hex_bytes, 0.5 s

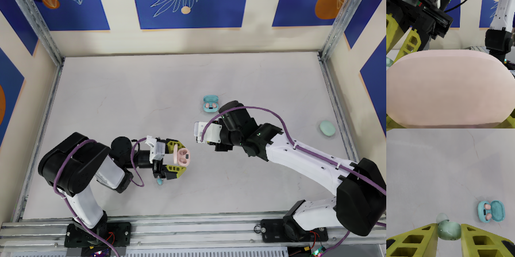R 42 809 460, -51 71 49, 9 -52 85, 20. L -43 820 371, 100 0 0, 0 -1 -100, 58. Camera 959, -1 86 51, 100 2 0

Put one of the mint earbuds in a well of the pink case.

95177E6B88AA8743AFD048008008008008008007CE
